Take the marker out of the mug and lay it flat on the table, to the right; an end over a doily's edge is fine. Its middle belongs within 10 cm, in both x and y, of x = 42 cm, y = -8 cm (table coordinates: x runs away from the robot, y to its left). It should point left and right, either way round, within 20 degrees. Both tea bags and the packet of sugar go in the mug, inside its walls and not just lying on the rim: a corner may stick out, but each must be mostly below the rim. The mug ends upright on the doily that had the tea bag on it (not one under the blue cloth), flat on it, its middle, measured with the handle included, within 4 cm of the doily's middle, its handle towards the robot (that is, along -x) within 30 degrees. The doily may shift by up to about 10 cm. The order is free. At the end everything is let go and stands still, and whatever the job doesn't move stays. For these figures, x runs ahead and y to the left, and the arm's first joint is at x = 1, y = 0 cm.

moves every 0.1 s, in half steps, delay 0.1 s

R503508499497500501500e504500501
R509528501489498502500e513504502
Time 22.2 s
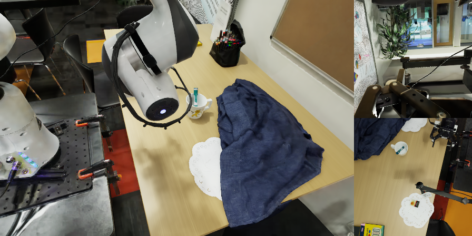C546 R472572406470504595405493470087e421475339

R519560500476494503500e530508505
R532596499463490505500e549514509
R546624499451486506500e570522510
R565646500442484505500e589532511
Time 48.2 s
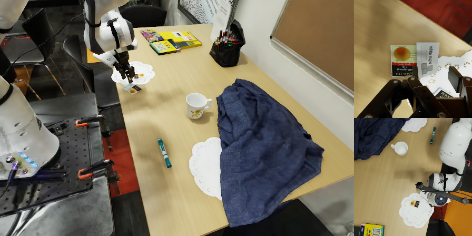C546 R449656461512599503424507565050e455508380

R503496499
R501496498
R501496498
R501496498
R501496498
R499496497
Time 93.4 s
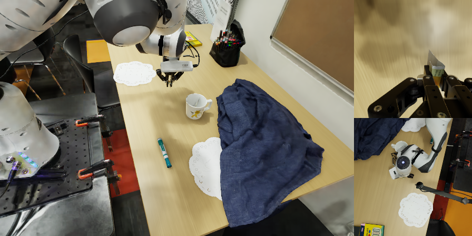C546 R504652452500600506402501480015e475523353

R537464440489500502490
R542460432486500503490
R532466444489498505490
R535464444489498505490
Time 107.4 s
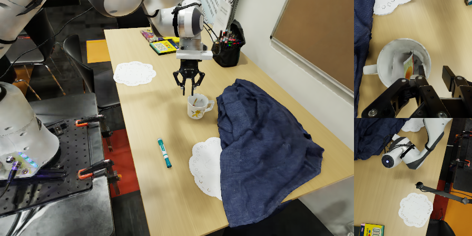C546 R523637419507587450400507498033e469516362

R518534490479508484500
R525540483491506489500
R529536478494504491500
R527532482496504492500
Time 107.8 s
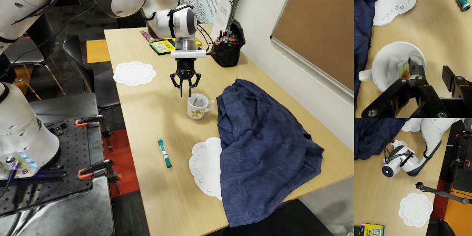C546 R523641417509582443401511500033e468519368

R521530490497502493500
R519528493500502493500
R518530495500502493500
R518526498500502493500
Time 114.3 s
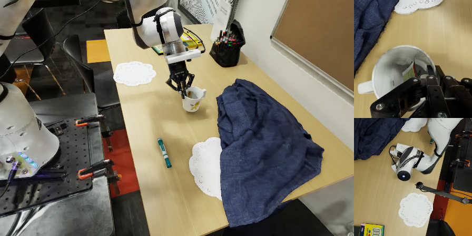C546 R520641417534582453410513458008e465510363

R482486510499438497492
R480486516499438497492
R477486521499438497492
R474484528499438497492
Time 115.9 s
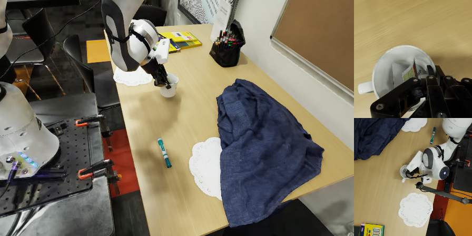C546 R503641437557582511500513401008e458499358

R461484577503440499492
R460486582503440499492
R460488586503440499492
R463490593504440501492
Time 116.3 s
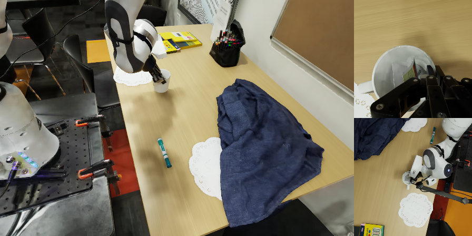C546 R496640445551582526528512405008e458499358

R463494600506440502492
R462498604506440502492
R460502608506440502492
R457504608506440502492
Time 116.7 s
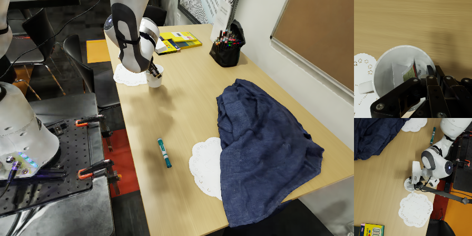C546 R490639455542582539554512417008e459501359

R457504608506440502492
R459506605505440503492
R462506602505440503492
R463508600503440502492
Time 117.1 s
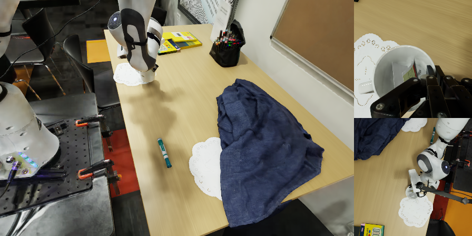C546 R482638467529582550576512436008e462505362

R464510598503440502492
R462510597503440502492
R459510598503440502492
R463510593503440502492
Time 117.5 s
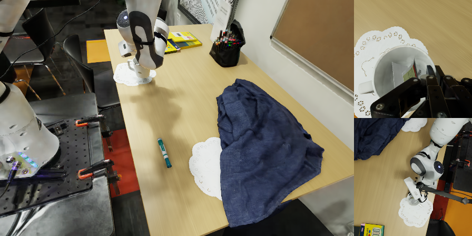C546 R475638479511582556592513464008e461511372

R466510588503440502492
R480512566503458502492
R483520558503462502492
R484528549502466504492
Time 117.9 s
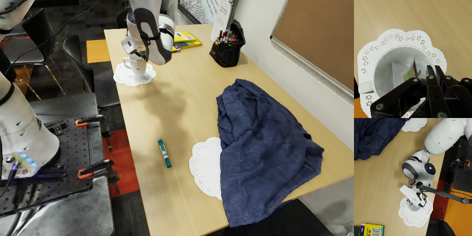C546 R471637488498582558598512486008e458515383

R484534542502466504492
R487536537501470503492
R488540528501478503492
R492540519501484503492
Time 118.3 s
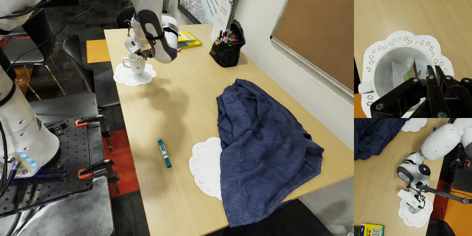C546 R469639492490581557599513498008e456520389

R496540514501490503492
R497540508499492502492
R497540505499492502492
R497532505499494502492e512540508
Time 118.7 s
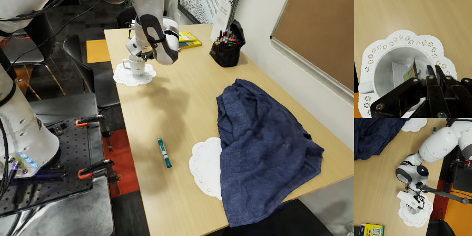C546 R468642493489581557599513500008e457524390

R497526505499494502492
R497520508
R498514511
R499514509
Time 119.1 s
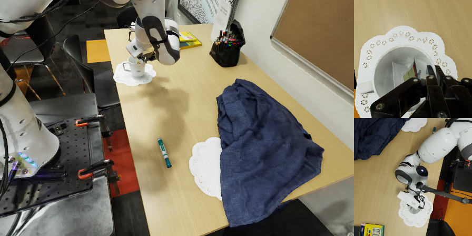C546 R468643492489582556599512503008e457526391

R497516508
R497514508
R497510505
R496506502
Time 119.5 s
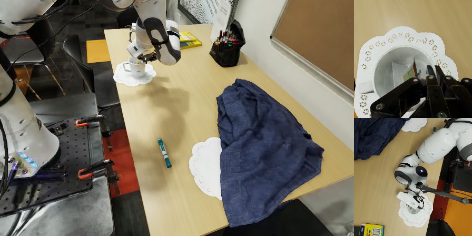C546 R468645493488582557599513502008e458528391

hold
hold
hold
hold
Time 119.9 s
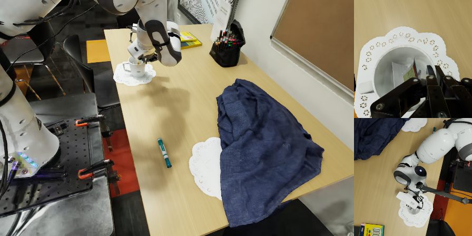C546 R468645494486581557599515503008e458529391

hold
R498500499500500500527
R498500499500500500527
R498500499500500500526
R502502497500500500518
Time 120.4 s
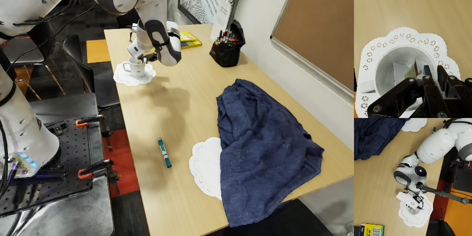C546 R468645494486581557599515503021e458529391

R503502495498500499509
R503502495
R503502495
R503502495
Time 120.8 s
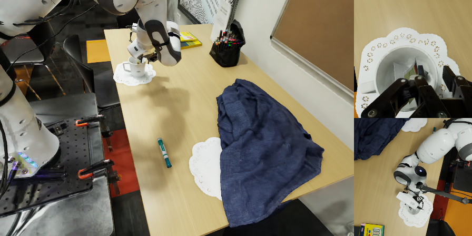C546 R468645494486581557599515503034e458529391

R503502495
R502502497
hold
hold
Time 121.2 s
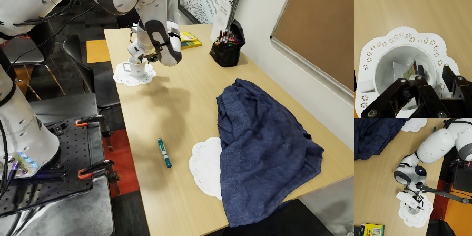C546 R468645493486581557599515503034e458529391

R504470479
R508440459
R512412438
R517394420
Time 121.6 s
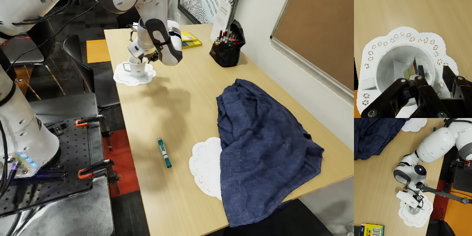C546 R469642492485581557599516503034e458527390

R511414433
R500444452
R488474471
R480494487
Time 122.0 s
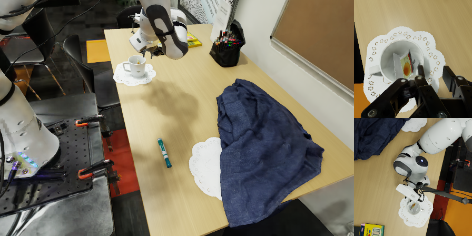C546 R473630484486581557599515502034e458517384

R481500492
R488500497
R497498498
R504496498
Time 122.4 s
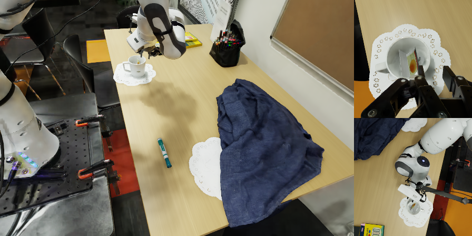C546 R470631483485581556599516503034e458515383

R507494497
R506496499
R504498501
hold
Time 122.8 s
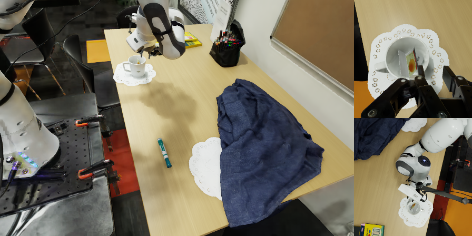C546 R471630482486581557599514503034e458514382

hold
hold
hold
hold
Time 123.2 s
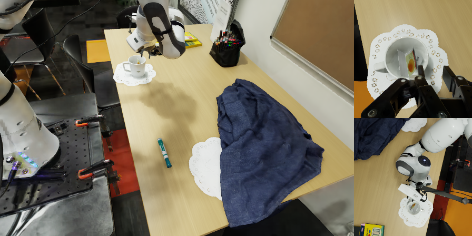C546 R471630482487581557599514503034e458514382

hold
hold
hold
hold
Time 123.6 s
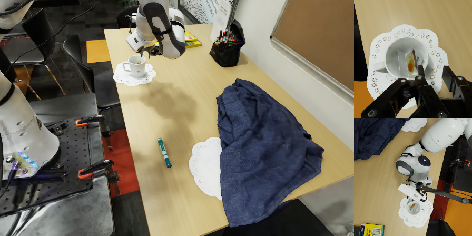C546 R471630482487581557599514503034e458514382

hold
hold
hold
hold
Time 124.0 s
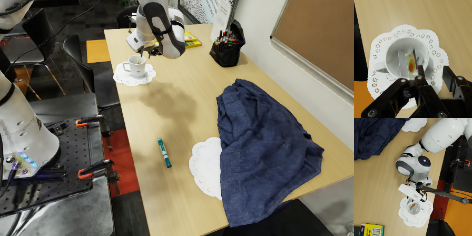C546 R471630483487581557599514503034e458514382

done
